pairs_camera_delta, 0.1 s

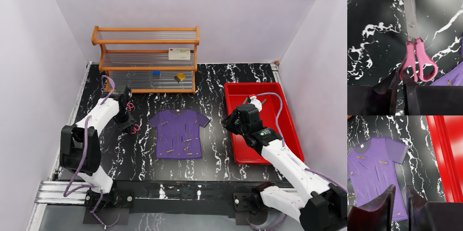R 228 28 905, -12 -33 94, 86 44 27, 16. L -209 67 977, -8 39 92, 82 -50 28, 7. Camera 947, -1 -51 -86

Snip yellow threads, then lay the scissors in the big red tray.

R: position x=-18 y=+19 z=-7 rotation rx=-1.1 ry=+0.7 rz=+0.3 grip=+4 | L: position x=+18 y=+0 z=-22 rotation rx=+2.2 ry=+6.5 rz=+4.9 grip=-7
